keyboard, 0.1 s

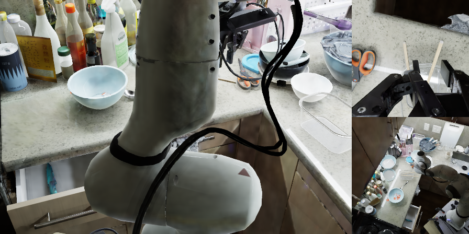R 140 615 1016, 0 100 0, -85 0 -53, 36. Camera 784, 0 63 78, 100 0 0

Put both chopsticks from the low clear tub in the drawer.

> f12 w2 z40
